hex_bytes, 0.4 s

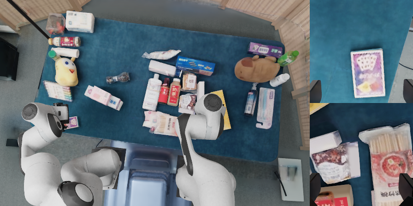R 212 1289 145, 0 100 0, -32 0 -95, 85. L -473 1363 124, 9 100 1, 11 0 -99, 85. Camera 1507, 0 99 15, 100 0 0

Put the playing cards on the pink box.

8008008008008008000006A48A79D680A820721000
